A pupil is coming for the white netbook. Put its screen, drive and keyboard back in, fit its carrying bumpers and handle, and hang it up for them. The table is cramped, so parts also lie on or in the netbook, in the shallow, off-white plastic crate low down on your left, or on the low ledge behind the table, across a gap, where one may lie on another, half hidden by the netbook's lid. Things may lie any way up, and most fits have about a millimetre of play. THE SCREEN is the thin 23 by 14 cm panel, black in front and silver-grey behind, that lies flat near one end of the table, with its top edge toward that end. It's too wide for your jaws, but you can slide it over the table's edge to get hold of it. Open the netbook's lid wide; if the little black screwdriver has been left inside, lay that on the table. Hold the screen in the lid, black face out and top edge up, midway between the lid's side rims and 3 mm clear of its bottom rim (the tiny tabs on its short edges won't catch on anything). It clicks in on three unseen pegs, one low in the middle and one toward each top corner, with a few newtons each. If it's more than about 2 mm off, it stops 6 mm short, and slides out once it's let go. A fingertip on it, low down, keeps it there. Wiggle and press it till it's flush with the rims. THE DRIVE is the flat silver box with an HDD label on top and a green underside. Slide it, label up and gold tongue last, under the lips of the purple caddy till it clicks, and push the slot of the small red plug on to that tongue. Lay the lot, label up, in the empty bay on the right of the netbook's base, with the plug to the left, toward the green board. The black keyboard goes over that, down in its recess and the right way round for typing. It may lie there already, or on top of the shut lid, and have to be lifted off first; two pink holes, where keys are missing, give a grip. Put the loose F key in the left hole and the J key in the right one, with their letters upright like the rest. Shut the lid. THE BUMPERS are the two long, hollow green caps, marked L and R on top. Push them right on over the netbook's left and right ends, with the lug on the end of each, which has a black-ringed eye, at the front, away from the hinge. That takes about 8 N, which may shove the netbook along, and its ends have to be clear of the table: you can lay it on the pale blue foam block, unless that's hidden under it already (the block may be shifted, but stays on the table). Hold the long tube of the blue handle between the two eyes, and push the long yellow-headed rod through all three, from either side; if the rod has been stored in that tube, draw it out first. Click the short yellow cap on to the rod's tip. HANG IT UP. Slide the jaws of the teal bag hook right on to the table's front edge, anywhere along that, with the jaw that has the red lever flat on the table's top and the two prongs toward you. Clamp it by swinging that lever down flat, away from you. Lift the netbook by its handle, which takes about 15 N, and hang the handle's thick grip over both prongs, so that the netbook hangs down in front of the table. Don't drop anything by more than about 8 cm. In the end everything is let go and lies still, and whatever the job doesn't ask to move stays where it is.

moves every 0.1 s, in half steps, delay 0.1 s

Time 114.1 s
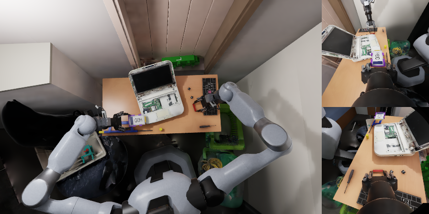C583 R553840292452587485469500595049e619718241 L456821270566574511510506401072e372729185

R500500498498500500460
hold
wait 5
R498480500 L522500504496490501490
R498460500 L545502510492478501490
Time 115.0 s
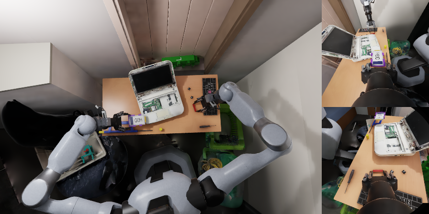C583 R553840291453587484469501595049e619718241 L457821271565575512512506401072e372729186

R468440497 L581500510488472498490
R443432490500498500490 L599502515484468497490
R407446484 L582502508490482498490
R387468483498496500490 L552502503
